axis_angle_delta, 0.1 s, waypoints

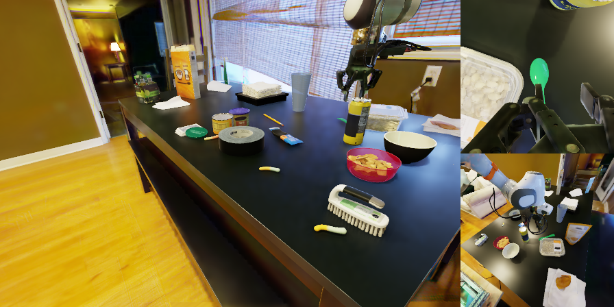R 526 -314 123, 2 -2 -100, 72 70 0, 47. Camera 169 512 327, 71 -53 -45, -62 -78 -6

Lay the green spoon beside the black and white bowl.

position: 2.3 -2.4 -2.3; rotation: 0.51 0.65 -0.56 2.5; gripper: 4.6
